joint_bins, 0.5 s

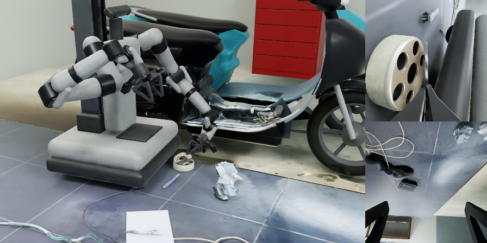R joints 50 77 112 -142 16 -67 -88, 278 -261 474, 58 -5 -81, 3 100 -3, 89. L joints -18 38 -42 -63 29 48 -84, 271 147 63, -38 -86 -35, -14 -32 94, 2. Camera 848 -1605 905, -31 89 -34, 94 33 0

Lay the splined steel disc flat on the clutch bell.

128 128 128 128 128 128 128 252 127 127 128 129 126 128 127 0
